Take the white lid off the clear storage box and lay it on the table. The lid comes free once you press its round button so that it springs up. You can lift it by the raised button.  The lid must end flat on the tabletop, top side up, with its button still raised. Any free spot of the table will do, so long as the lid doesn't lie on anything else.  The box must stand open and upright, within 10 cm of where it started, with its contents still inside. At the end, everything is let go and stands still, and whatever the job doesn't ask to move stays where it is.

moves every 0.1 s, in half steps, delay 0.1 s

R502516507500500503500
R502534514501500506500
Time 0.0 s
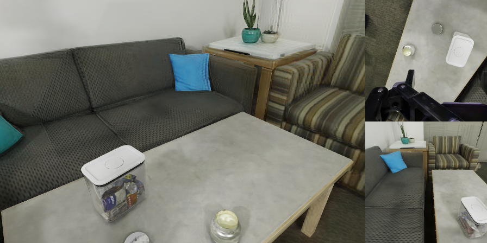C528 R446487346520598495417520552088e378387249

R505564526503500510500
R508588539504500511500
R511620551503500512500
R514642561503502512500
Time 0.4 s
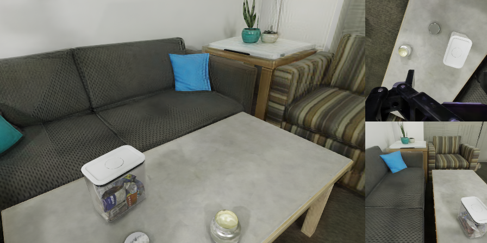C528 R446497350517598496415517550088e384387255

R516656568503504512500
R521662571503504512500
R524662574502502511500
R528660579502502511500
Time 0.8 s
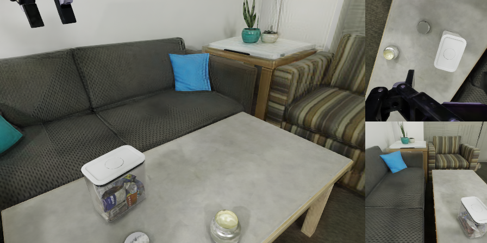C528 R446520357511599497415510551088e397390270

R528660582503502510460
R528662582503502510460
R531666579503502510460
R529668577501502508460
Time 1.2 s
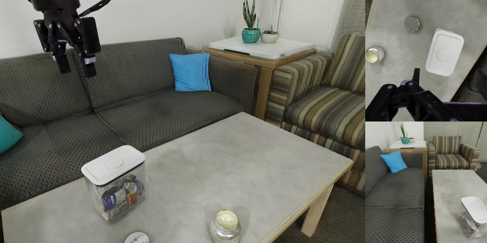C528 R448543366505600499414505551064e412400287

R527670573501502508460
R525672569502502507460
R523666563502502504460
R520662556502502501465
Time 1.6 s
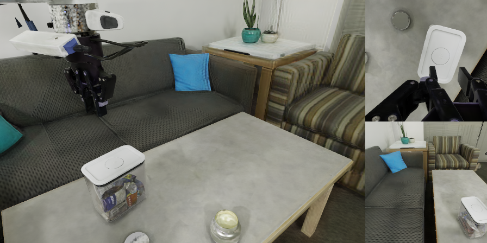C528 R450567374499600499414500551025e424415301

R518640546501500498474
R518620539501500496484
R517588530501500496493
R516562525
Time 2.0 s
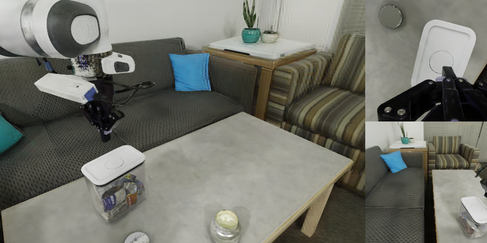C528 R450586377498600499414498551000e429429310

R516534522
R515516516
R515504514
R512500511
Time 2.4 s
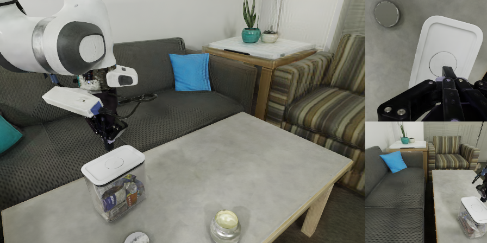C528 R451590378497600500414498551000e430434313

R511500508
R510500507
R508502506
R505502506
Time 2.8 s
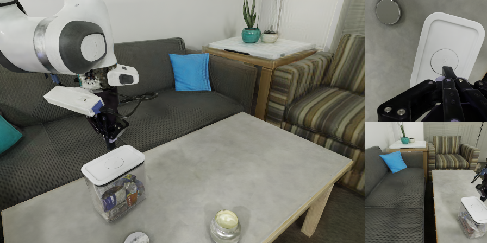C528 R452590379499600500414499551000e430434313

R503502502
hold
hold
R499520502
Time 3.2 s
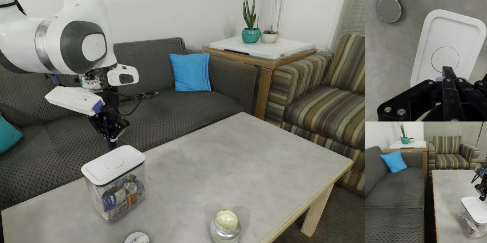C528 R452590380500600500414500551000e429435314

R498540503
R496558505
R495568506
R497562508
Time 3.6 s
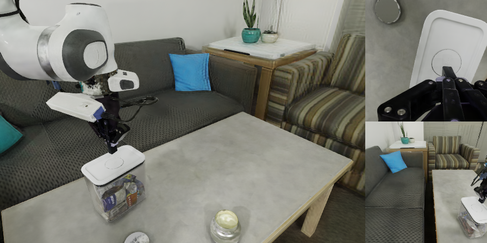C528 R452596379500600499414500551000e430439315

R498552509
R500542510
R503536510
R502532507
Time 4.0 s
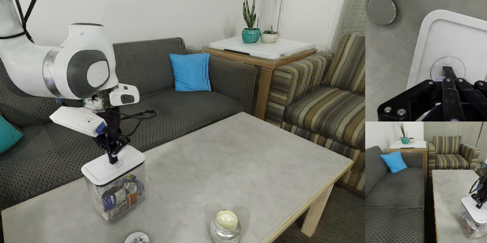C528 R451604380500600499414500551000e430445318

R504530505
R502524504
R500524503
R500506500
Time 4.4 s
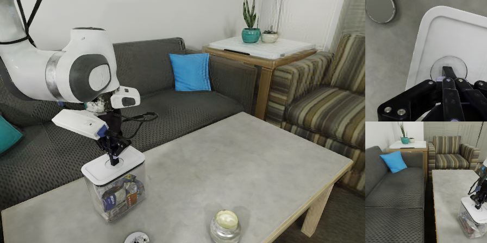C528 R452605381500600500414500551000e430447318

R500488500
R500476500500500500540
R498464499500500500540
R498462496500500500540
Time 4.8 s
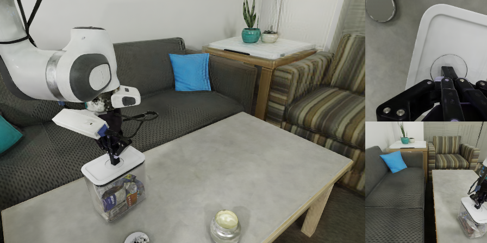C528 R452604382500600500414500551012e430446318

R496462492499500502540
R492470487498502503540
R490476483496502502540
R489486482496502502531
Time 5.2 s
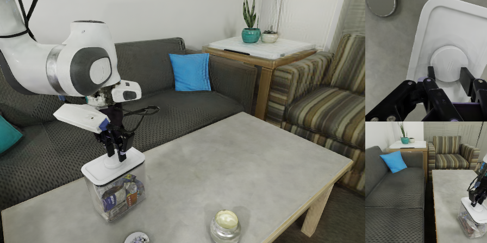C528 R453601383501600501414500551049e430445318

R489490482496500502523
R490498483496500502513
R491502486
R492508487
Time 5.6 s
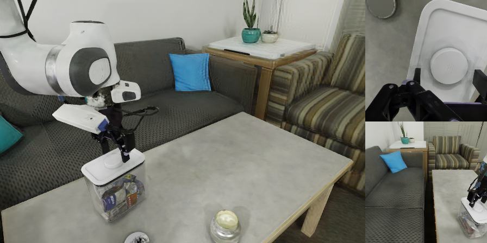C528 R453602382501600501414500552071e430445318

R492506487
R496510489
R496512492
R496514495
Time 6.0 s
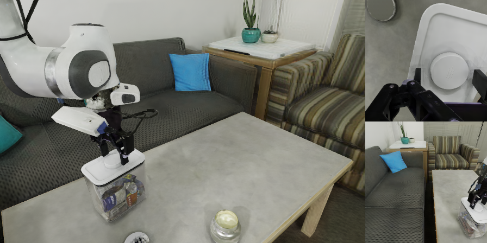C528 R452603381500600500414500551071e430446318

R498512499
R499508502
hold
hold
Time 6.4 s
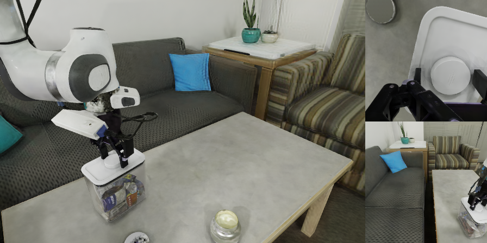C528 R452605381500600499414500551071e430447318

hold
hold
R500498500500500500460
R498498499500500500460
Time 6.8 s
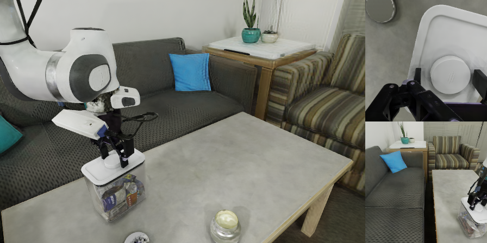C528 R452605381500600500414500551068e430447318

R500498497500500500460
R500498497500500500460
R501500496499500502460
R501500496499500502460
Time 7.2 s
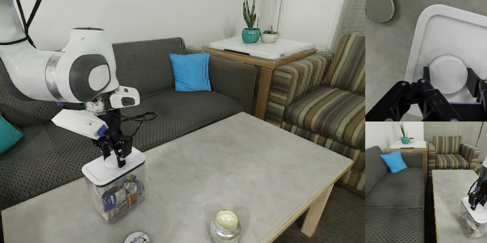C528 R452605381500600500414500551051e430447318

R501500496499500502460
R501500496
hold
R501500496
hold
R501492496
R501484496
R500468497
R500452497
R500432497
R498416496
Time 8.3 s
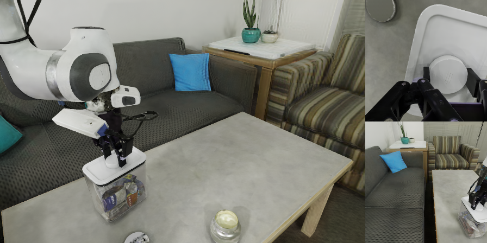C528 R453603381501600500414501552051e430445318

R492414494
R488418493
R483438492
R482456491
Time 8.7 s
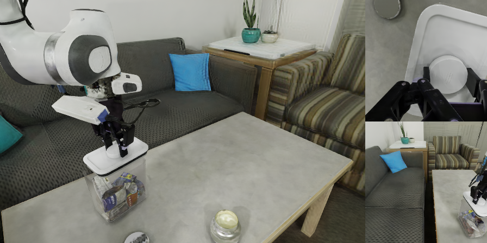C528 R454595382501600500415501552051e429440316

R483470492
R482478494
R485480496
R486478499
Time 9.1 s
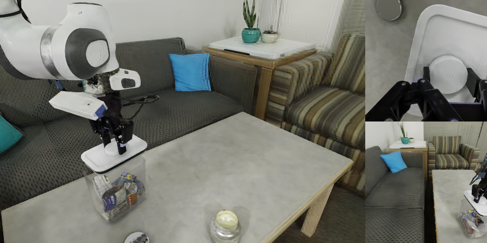C528 R453594381501600499415501552051e429437315

R488478499
R493482500
R497488498
R498496499
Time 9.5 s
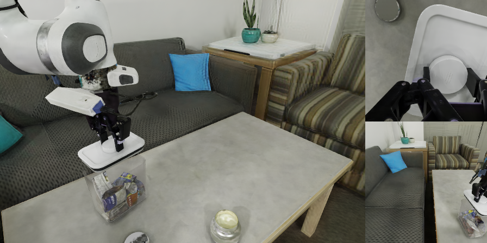C528 R452591381500600499414500551051e429436314

hold
R500506500
R502506501
R500506503
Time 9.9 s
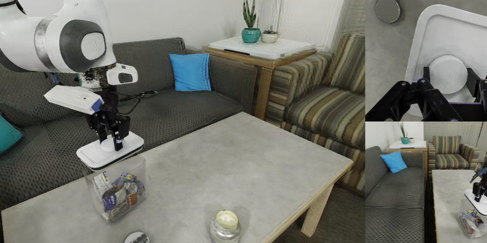C528 R452590380500600499414500551051e429435314

R502506504
R502506504
R502506504
R502506504
R502506504
R520504500
R541504496
R573504490
R598504484
R624504479
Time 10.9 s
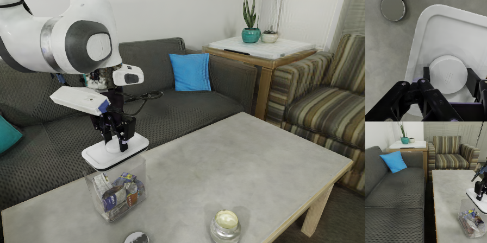C528 R459590378500600499414500551051e432436312

R642506475
R654516476
R657526479
R639564485
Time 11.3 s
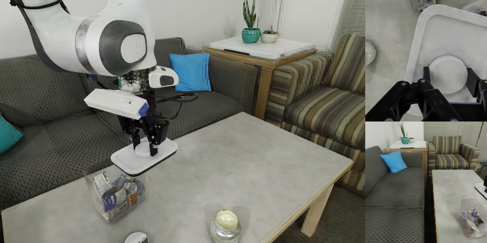C528 R482590372500600499414501552051e441441307

R620600491
R578642504
R546672512
R520678520
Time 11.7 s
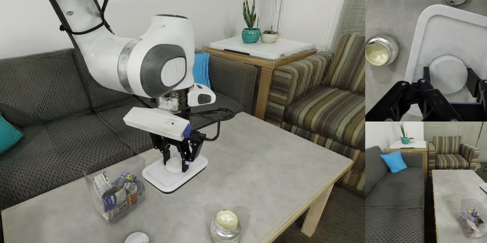C528 R496604368499600499414500552051e448455304

R513674522
R513650525
R515628526
R516596525502500494490
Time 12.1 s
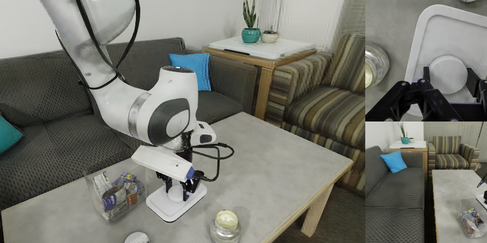C528 R495627368497600499414498552051e449476305

R516572522
R515550519
R512536517
R511522516
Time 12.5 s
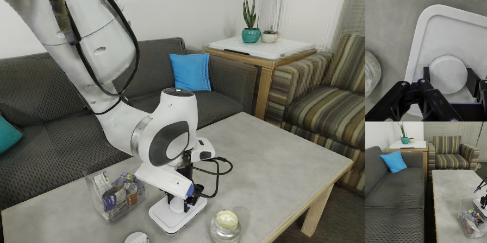C528 R496636369498600500415499552051e447487305

R508514513
R504508511
R503506510
R501504508
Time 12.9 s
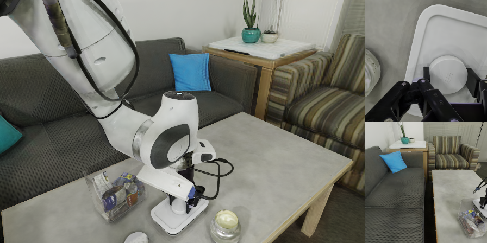C528 R497637370499600500415499552051e446490305

R501504506
R502504504
R503504500
R505502496
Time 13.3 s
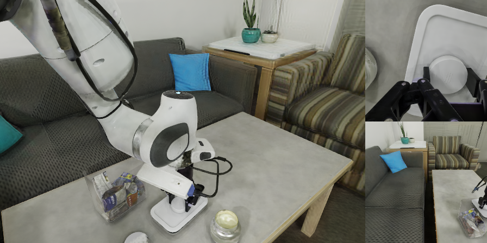C528 R497637372499600500414500552051e445491305

R504502495
R502502494
R501502496
R500502497
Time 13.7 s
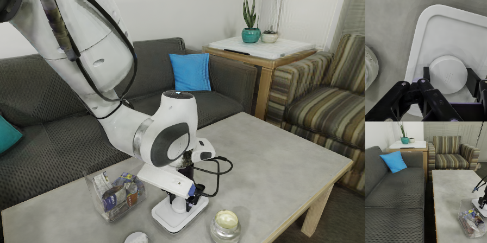C528 R497637371500600499414500552051e445491305

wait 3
R500502497500500500537
R500502497500500500537
R500500497500500500537
R497498500502500501528
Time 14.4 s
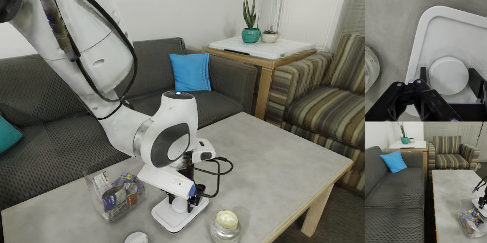C528 R498638370500600499414501552068e445492305

R496482505502500501520
R498468506502500501510
R496436505
R495408504
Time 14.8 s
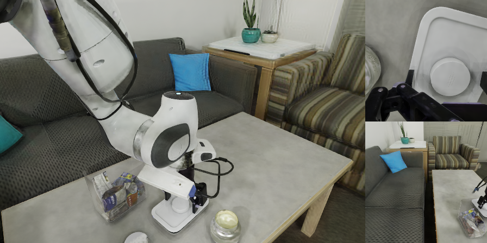C528 R498637371500600499414501551088e445489306

R493384500
R490370493
R488374486
R483384480
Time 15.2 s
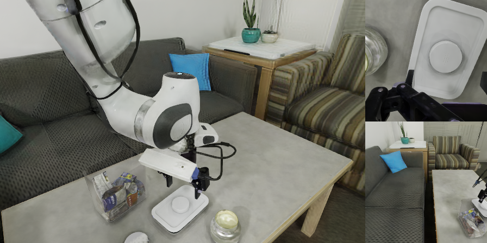C528 R500623374501600500414501550088e447478307

R480408477
R477426477
R477450480
R479466484
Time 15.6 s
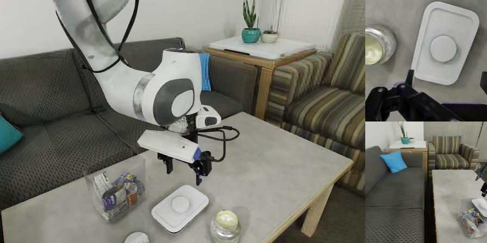C528 R500613373501600499414501551088e448467307

R482478487
R484482491
R486486492
R488490493
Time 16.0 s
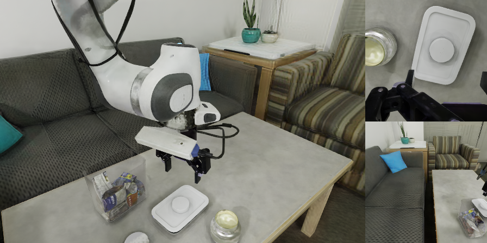C528 R499611371500600499414501552088e448463306

R488496496
R493500500
R497502500
R502504501
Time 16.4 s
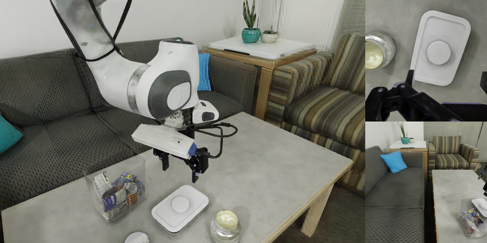C528 R497610371499600500415499552088e449461306

R503504502
R506504502
R505504504
R503504502
R503504502
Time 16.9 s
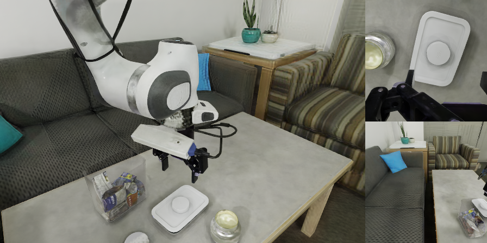C528 R497610371499600499414500552088e449461306

R503504502
R503504502
R503504502
R503504502
R503504502
R503504502
R502504501
R502504501
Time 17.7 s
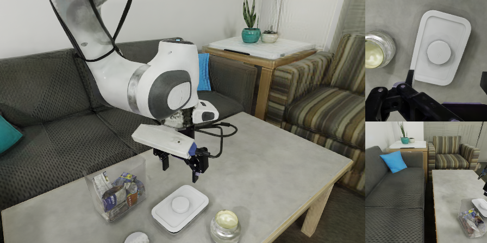C528 R497610371500600500414500552088e449462306

hold
hold
hold
hold
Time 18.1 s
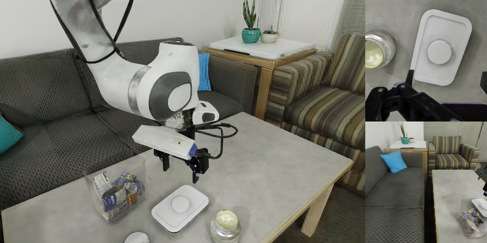C528 R498610371500600500414500552088e449462306

done
